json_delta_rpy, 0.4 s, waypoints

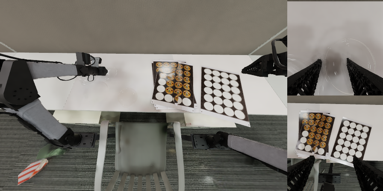R 275 -443 315, 48 0 -88, 0 -100 0, 94. L 510 346 25, 62 -15 -77, -13 -99 9, 63. Camera 53 2 562, 40 0 -91, 1 -100 0

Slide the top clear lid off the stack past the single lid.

{"left": {"position": {"x": 0.2, "y": -4.7, "z": -13.2}, "rotation": {"roll": -0.5, "pitch": 0.4, "yaw": -1.5}, "grip": 0.68}}
